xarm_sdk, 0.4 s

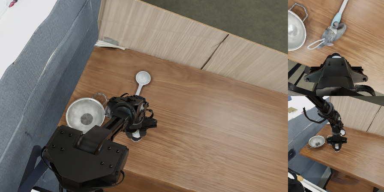R 285 -2 55, 1 -1 -100, 44 -90 1, 21. Camera 4 -121 894, 41 14 -90, 33 -94 0
arm.set_servo_cartesian([285.2, -2.1, 55.1, 179.1, -0.5, 26.1])
arm.set_gripper_position(311)

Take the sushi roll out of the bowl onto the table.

arm.set_servo_cartesian([283.8, -4.7, 26.0, 179.7, 0.6, 25.9])
arm.set_gripper_position(0)
